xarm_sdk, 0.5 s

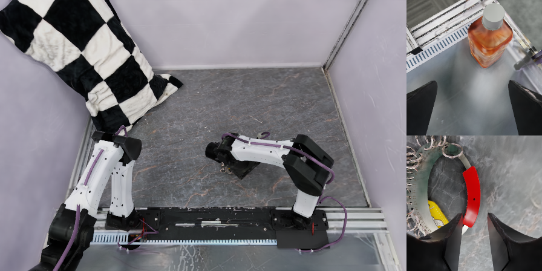R 183 -109 38, 26 -44 -86, -82 -57 4, 32. L -263 409 237, -75 46 -47, 54 84 -3, 86. Camera -167 14 956, 48 3 -88, 1 -100 -3
right.set_servo_cartesian([183.2, -109.0, 37.6, 177.2, -30.8, -54.1])
right.set_gripper_position(310)
left.set_servo_cartesian([-263.5, 408.9, 237.1, -176.8, -61.7, 144.8])
left.set_gripper_position(843)

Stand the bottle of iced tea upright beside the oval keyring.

right.set_servo_cartesian([182.0, -96.0, 15.4, 179.9, -27.9, -54.8])
right.set_gripper_position(313)
left.set_servo_cartesian([-291.6, 434.6, 220.5, -175.7, -53.4, 116.9])
left.set_gripper_position(850)
